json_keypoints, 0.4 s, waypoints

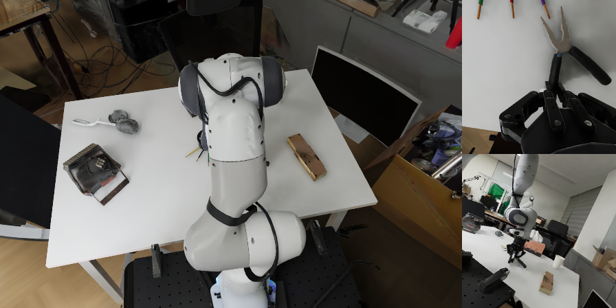R 456 -68 26, 0 0 -100, 33 -94 0, 19. Camera -303 51 1146, 61 -4 -79, -7 -100 0
{"arm": {"points": [455.9, -68.8, 146.1, 449.2, -49.8, 26.2, 462.3, -86.9, 26.0]}}

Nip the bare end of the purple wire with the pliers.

{"arm": {"points": [457.0, -67.5, 138.7, 453.0, -57.8, 18.7, 459.9, -77.0, 18.7]}}
